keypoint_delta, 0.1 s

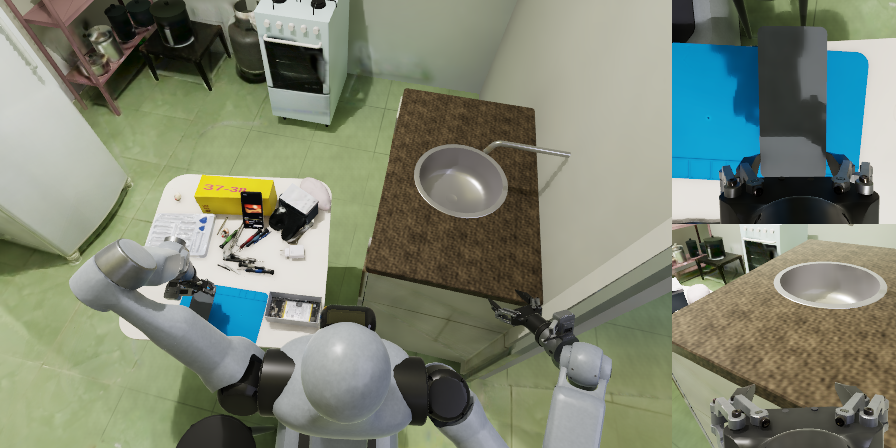R 497 1073 401, -24 57 79, 96 0 29, 90. L -448 1231 458, 0 100 2, -100 0 8, 74. Camera 1311, 0 86 52, 100 0 0

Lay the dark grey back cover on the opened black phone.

L535464493551500517464498500
